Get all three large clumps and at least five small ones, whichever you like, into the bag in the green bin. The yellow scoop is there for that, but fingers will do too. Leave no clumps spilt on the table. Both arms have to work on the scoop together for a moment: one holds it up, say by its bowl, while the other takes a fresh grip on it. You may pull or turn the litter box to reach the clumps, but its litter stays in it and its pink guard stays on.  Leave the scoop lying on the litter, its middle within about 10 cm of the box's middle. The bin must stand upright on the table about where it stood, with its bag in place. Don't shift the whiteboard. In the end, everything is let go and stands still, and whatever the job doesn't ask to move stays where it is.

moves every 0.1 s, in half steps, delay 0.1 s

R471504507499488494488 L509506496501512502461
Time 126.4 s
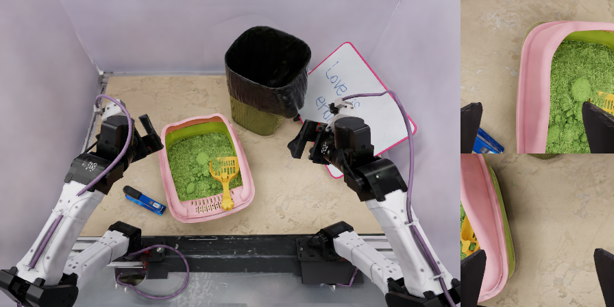C561 R552671349477558578595532504089 L437675355494561579593474527089

R441510514497476487488 L516510492502526507461
R438510516497474485491 L518510492504528507472
R430504526502470484500 L523506491506534508500
R430484532510470484500 L528502494511540507500
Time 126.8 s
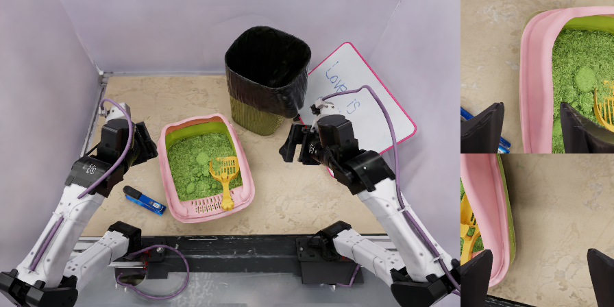C561 R544677349472566570595527513078 L438678353499562578595477520050

R439468532515474489500 L525500498509536506500
R427466536515470489500 L530502497511538507500
R425476537514470487500 L529500499511540507500
R434478533511474488500 L527500500511534507500
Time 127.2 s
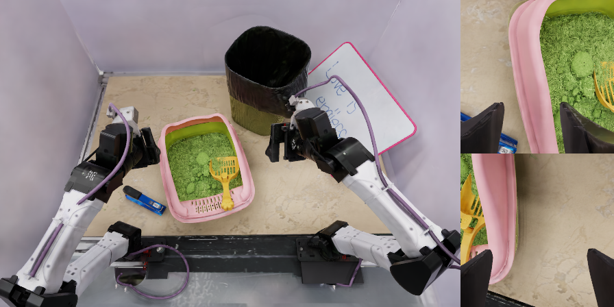C561 R535679352467570564594520527078 L441680351510562578598480503050

R424482533512470486500 L527500498511538507500
R424482533512468486500 L529500499513540507500
R431478531511470488500 L525500498511536505500
R424484533509468488500 L528500496511538505500
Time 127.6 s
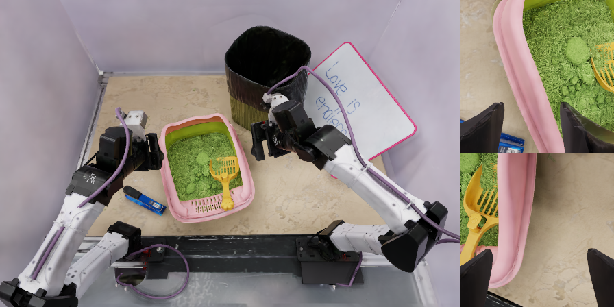C561 R524681355464574557590512542078 L444682349521561576598484486050

R421488530509466488500 L530498497513540505500
R424484527509468490500 L527498498511536505500
R419494521505466487500 L528500496511538505500
R417496521505464487500 L530500497513540505500
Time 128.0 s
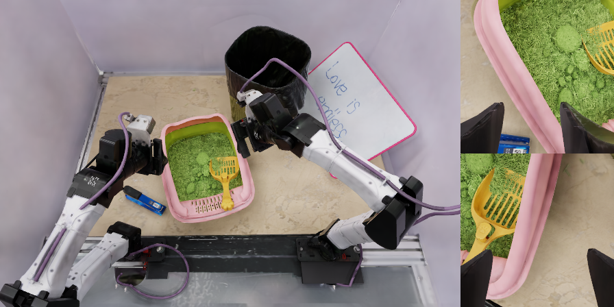C561 R513683359462577552584505554078 L447684348531561573595487470050

R423494518503468488500 L528500496511538505500
R422506514501464486500 L528502494511540505500
R425512513498464483500 L530500495513540505500
R429510512500466484500 L528502494511538505500
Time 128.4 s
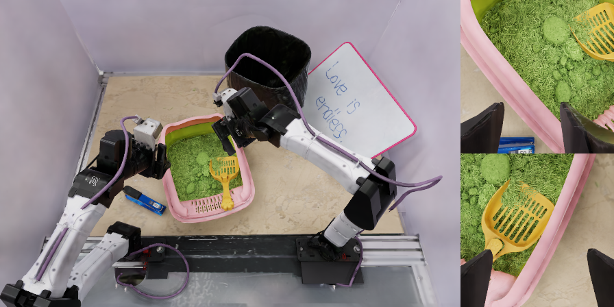C561 R503685363460579547576500565078 L450685346540561569590490457050

R425518511498464483500 L530506495511538505500
R426526507496462483500 L531504493511540505500
R430524508496464485500 L528504494509540504500
R433538504495464486500 L529504493509540504500
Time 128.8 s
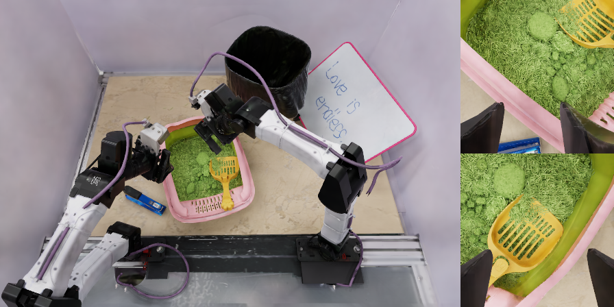C561 R490690367461583539563494577078 L453687344549561562581495441050

R440550500493464488500 L529506493509540504500
R445552499492464490500 L529508493507538504500
R457534500493472494500 L524506494507530504500
R470530497494476501500 L517504496504520501500
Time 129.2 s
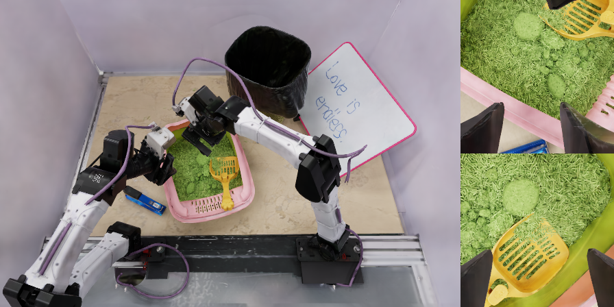C561 R481699369462587530551493586078 L456688343557561555570499429050

R481524493495480505500 L513500497504514499500
R483522494494484507500 L511500497503510497500
R484530496494486507500 L511498497503508497500
R484528496496488507500 L509500498501506496500
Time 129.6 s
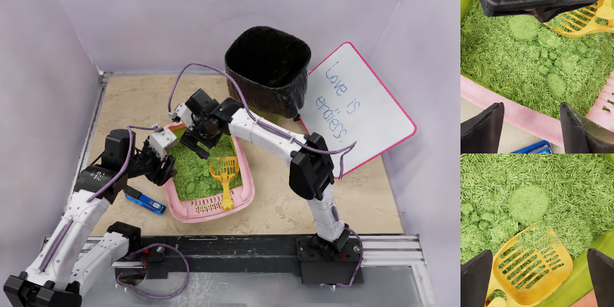C561 R479704368460588524544495590078 L456689343558561553567501426050

R486528499496490507500 L508498500
R487526501496490507500 L506496501
R488520505496492507500 L504496501
R488520507496492507500
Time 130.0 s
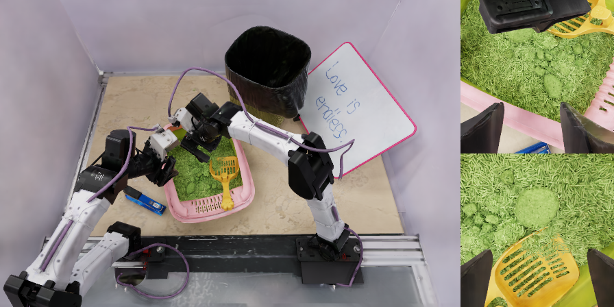C561 R478708367458588521540498592078 L457689343560561552565500424050

R492522508497494505500
R496520507497496503500
R497514505
R497508505
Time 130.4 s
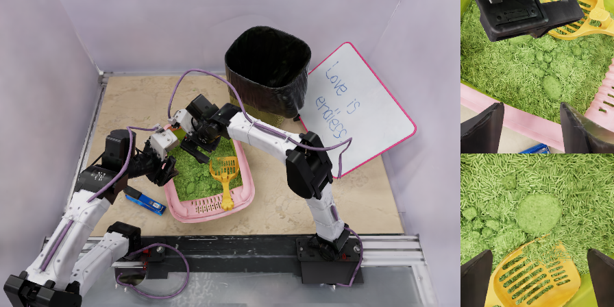C561 R477710367456588519538499592078 L458688343561560552565500424050

R497504505
R499504506
R499506506
R499504506
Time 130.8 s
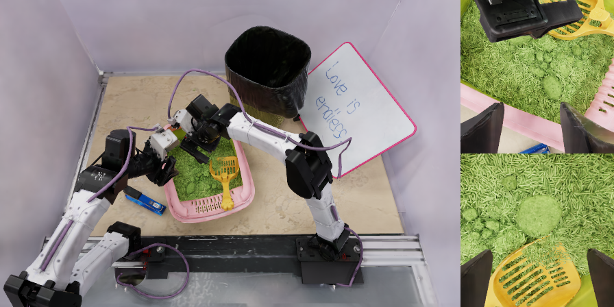C561 R477710368456588519538499593078 L458688343561560552565500424050

R499504504
hold
hold
hold
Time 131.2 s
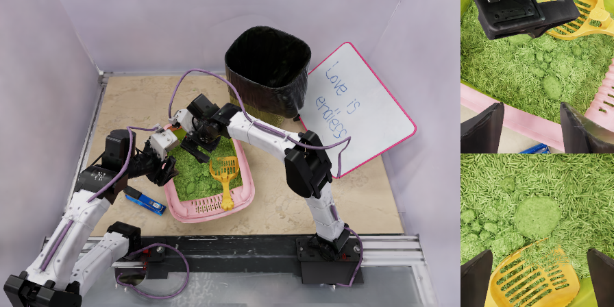C561 R477711368455588518538500593078 L458688343561560552565500424050

hold
hold
R491512504504508507484
R479526509507514514484
R475540508511522521488
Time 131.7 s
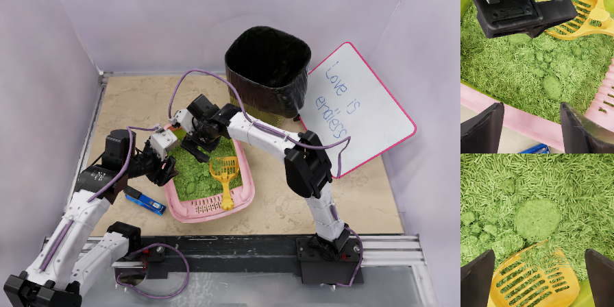C561 R476713368455587518538500593068 L458688343561560552565500424050

R470532513516528529500
R469530517516524527500
R469520525519518525500
R472506524516512518500
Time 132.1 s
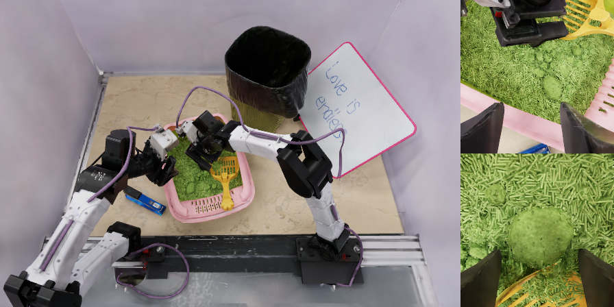C561 R476727368452585522545503589062 L458688343561560552565500424050

R479506518514508512500
R483500512510508509500
R487502509509506506500
R490502506507506504500
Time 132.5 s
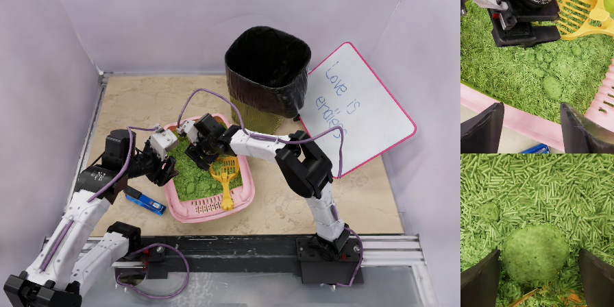C561 R475728369448581526547502588062 L458688343561560552565500424050

R493500504505506503500
R495502503504506501500
R496502501
hold
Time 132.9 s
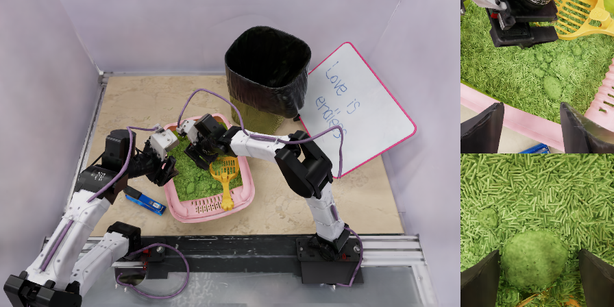C561 R474728370447580528548501588062 L457688343561560552565500424050

hold
R499502498502502499460
R499502498500502498460
R501504494499500498471
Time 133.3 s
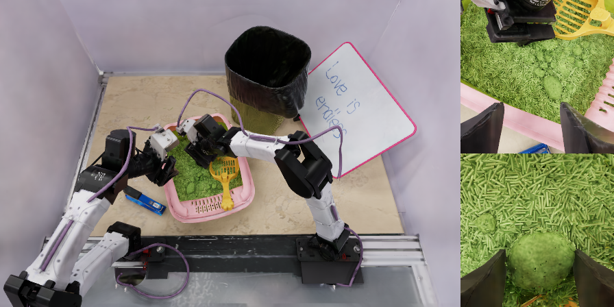C561 R473728371447579530549500587048 L457688343561560552565500424050

R501504494499498498478
R501504494498498500478
R501502494498498500478
R501468494
R501434494
R495416497505504487490
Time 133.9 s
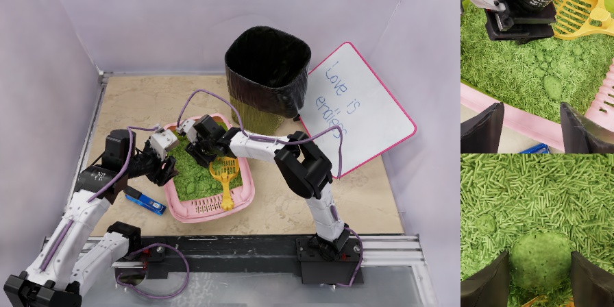C561 R473728371447579531550500587044 L457688343561560552565500424050

R486400499514512475490
R490364514523514481490
R511356523522514487490
R550364533514514495490
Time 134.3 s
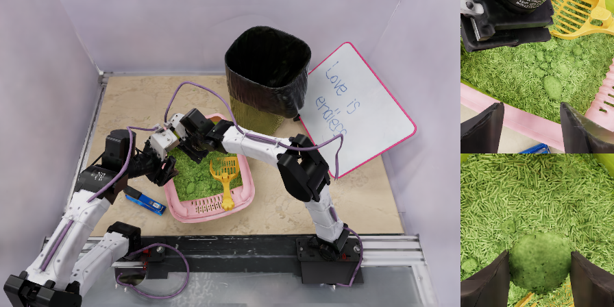C561 R468715369453581536550491586044 L457688343561560552565500424050

R570354544510514502490
R560368541511512507490
R540384537512508511490
R521412522512504509490
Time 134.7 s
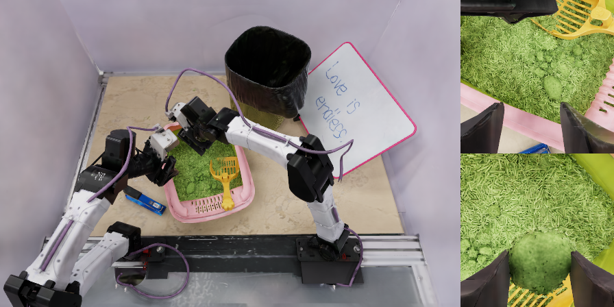C561 R474706372458582538554489583044 L457688343561560552565500424050

R513438514509502506490
R509446513509502506490
R507444514509502506490
R504446515510502509490
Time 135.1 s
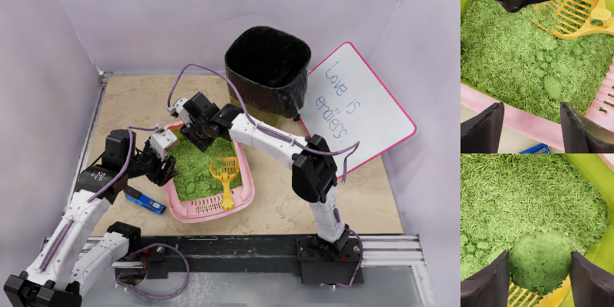C561 R476701373458582540555488583044 L457688343561560552565500424050

R505452514509500506490
R505466512507500506490
R504486509
R501508504
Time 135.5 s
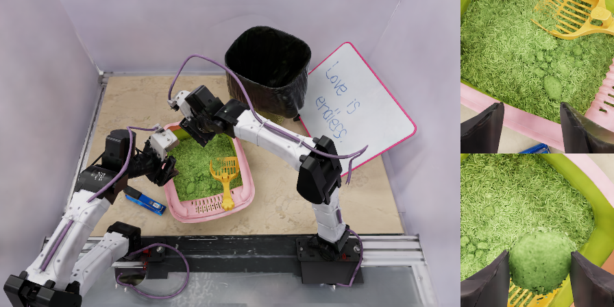C561 R476693375455578543556487582044 L457688343561560552565500424050

R498516500
R498516500
R498516500
R498514500
R498516500
R498514500
R498514500
R498514500
R498514500
R498512500
R498510500
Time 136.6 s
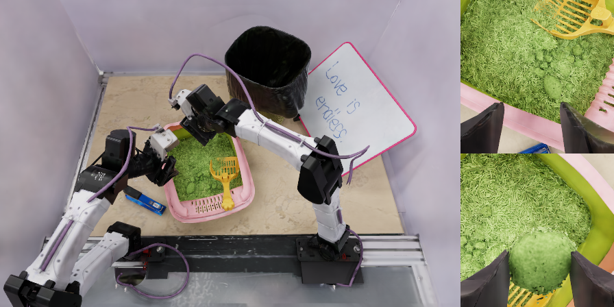C561 R476693375455578544556487582044 L457688343561560552565500424050

R498508500
R498506500
hold
hold
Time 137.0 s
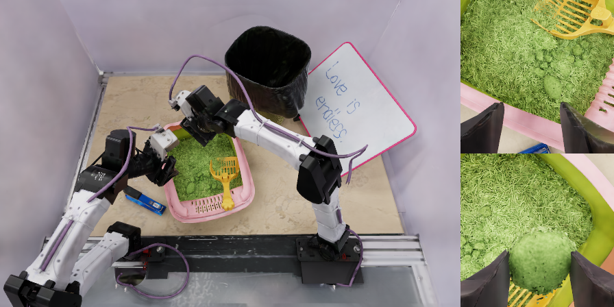C561 R476694375455578543556487582044 L457688343561560552565500424050

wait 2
R509470506501500504490
R521444515502502509490
R532416522503502511490
R528416519505502512490
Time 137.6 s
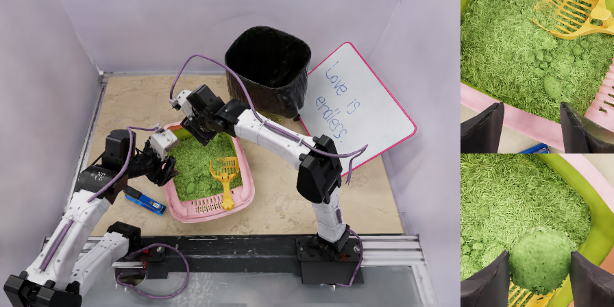C561 R477695376455578543556487582044 L457688343561560552565500424050

R529396515507500514490 L506504501496506509500
R531388510506498516490 L512506501492512517500
R536370511508498518490 L516506500490518522500
R534382506508498516490 L512498503495514519500
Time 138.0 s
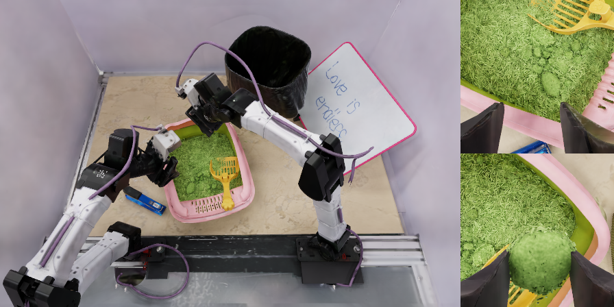C561 R481687381454576545559489580044 L458690342560565548563499422050

R540380506508498516490 L508492502499514520500
R541384502508498516490 L508490502499514520500
R544378507508498516490 L514490503496518524500
R538394503507498514490 L509494504497514520500
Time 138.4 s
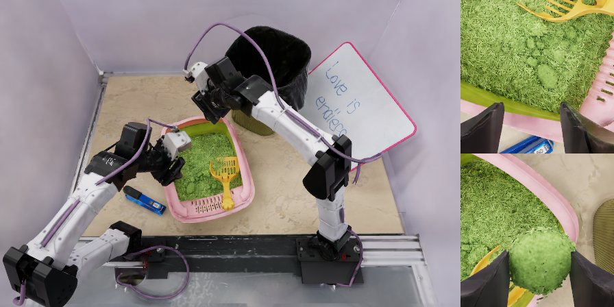C561 R485676385450572548561490579044 L461692342556573539556501417050

R543390502508498516490 L506498501495514521500
R543394500508496516490 L506496499497516522500
R550390504508496516490 L512496503494518525500
R543398500509498514490 L510496502497514520500
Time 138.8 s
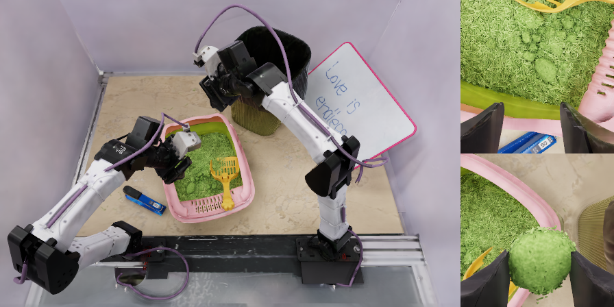C561 R490666390447567551563491577044 L463694342550581531549502413050

R544402505509498514490 L506500499495514521500
R546418505507496514490 L504502499495516521500
R554416513507496514490 L510502500492518525500
R544438513503498511490 L506502501493514519500
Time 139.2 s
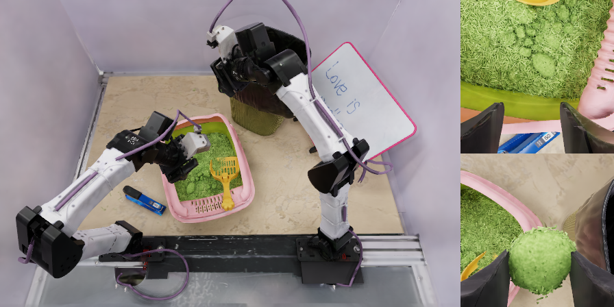C561 R497653394443560556565492576044 L465695342544587523542503409050

R545454519503498511490 L504504499493514521500
R546474522500496510490 L502506499492514523500
R556476532502496511490 L508510500489518526500
R545476527502496509490 L506508499491514518500
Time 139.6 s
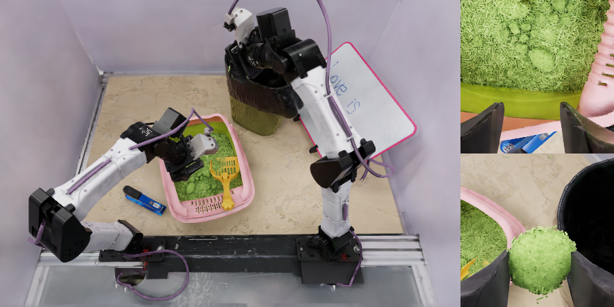C561 R505646400441555559567493574044 L466698342535592515536502407050

R544478529504494509490 L500514498489512520500
R538484528503492511490 L499518496488512522500
R550490539503492511490 L503524497486514525500
R541490533504494509490 L503520497489512520500
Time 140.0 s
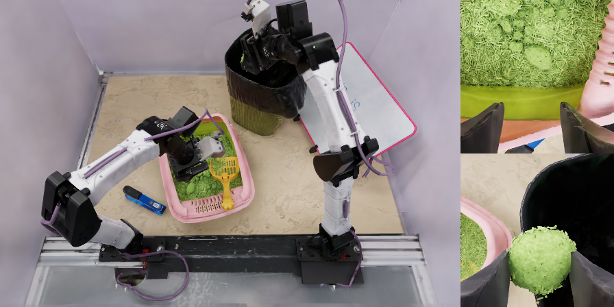C561 R514645406440552560569495573044 L468702342526596507530499405050

R538502538504494509490 L493534494486506517500
R530508538506490510490 L487544495484500517500
R535512543506490510490 L485562494479498518500
R545526550504490509490 L485552492482498514500
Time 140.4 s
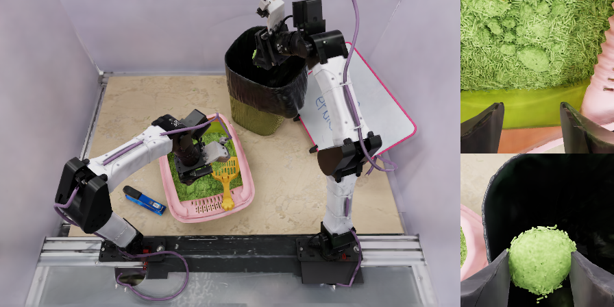C561 R521648413439552560570498572044 L468707342519598500528495404050

R545536552504492509490 L489530493489498510500
R524532535502490507490 L492506498
R514526526502490507490 L494498501
R508514525507488506490 L494498501
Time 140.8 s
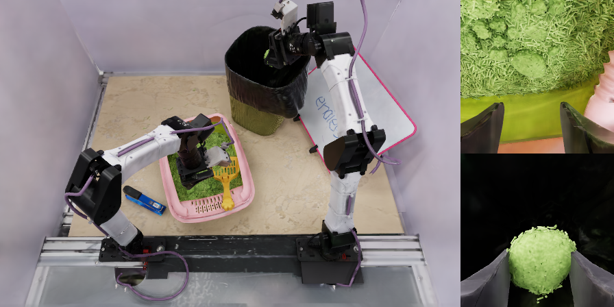C561 R531656421439552560570501571044 L467714340513599492528489405050

R503504515507488506516 L494498501
R502502509505492505516 L494498501
R495498503503492505514 L496498499
R491494496503492505500 L496498499
